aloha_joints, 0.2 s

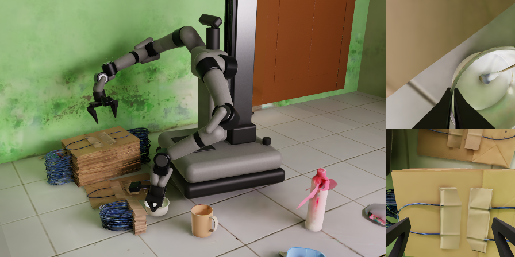R joints -53 55 -54 -101 -6 18 -83, 490 -196 297, -17 14 -97, 96 23 -14, 89. L joints -12 57 -39 -97 42 48 -13, 389 261 43, 10 -25 -96, -48 -86 18, 4. Torso joints 11. Base. Camera 741 1683 921, -32 -88 -34, -94 34 0
[-0.201, 0.993, -0.685, -1.701, 0.740, 0.839, -0.234, 0.04, -0.925, 0.955, -0.946, -1.763, -0.107, 0.323, -1.450, 0.99, 0.011, 0.000, 0.000, 0.000]

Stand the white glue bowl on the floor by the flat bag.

[-0.205, 1.010, -0.685, -1.728, 0.760, 0.850, -0.223, 0.00, -0.925, 0.955, -0.946, -1.763, -0.107, 0.323, -1.450, 1.00, 0.011, 0.000, 0.000, 0.000]
